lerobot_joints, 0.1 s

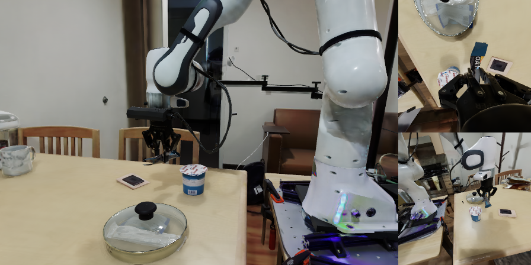R joints -18 13 4 -135 -1 148 93, 498 -123 131, 1 0 -100, 97 -26 1, 31. Camera 257 614 399, 15 -96 -23, -99 -16 2
{"j1.pos": -17.9, "j2.pos": 12.8, "j3.pos": 3.9, "j4.pos": -135.3, "j5.pos": -1.0, "j6.pos": 148.2, "j7.pos": 93.0, "grip.pos": 35}

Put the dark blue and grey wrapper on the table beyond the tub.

{"j1.pos": -16.7, "j2.pos": 21.4, "j3.pos": 3.2, "j4.pos": -131.1, "j5.pos": -2.7, "j6.pos": 152.1, "j7.pos": 94.6, "grip.pos": 0}
